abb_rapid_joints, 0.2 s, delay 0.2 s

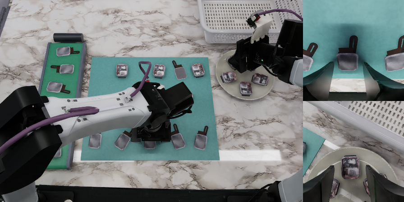R joints -6 106 58 8 -30 -23, 455 -273 56, 70 44 -57, 52 -85 -1, 55. L joints -58 113 75 -48 -7 -59, 186 3 18, 15 2 -99, 4 -100 -1, 52. Camera 7 3 704, 40 0 -92, 2 -100 1
T_ROB_R: MoveAbsJ [-5.5,106.4,57.5,8.4,-30.2,-22.5], vmax, fine, tool0;
T_ROB_R: g_MoveTo 55.2;
T_ROB_L: MoveAbsJ [-58.0,112.8,75.1,-48.1,-7.4,-59.4], vmax, fine, tool0;
T_ROB_L: g_MoveTo 51.8;

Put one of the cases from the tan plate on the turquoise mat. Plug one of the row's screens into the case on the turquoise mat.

T_ROB_R: MoveAbsJ [-5.8,109.0,57.4,9.9,-31.7,-25.1], vmax, fine, tool0;
T_ROB_R: g_MoveTo 56.5;
T_ROB_L: MoveAbsJ [-58.0,113.1,74.7,-47.6,-7.7,-59.8], vmax, fine, tool0;
T_ROB_L: g_MoveTo 52.1;
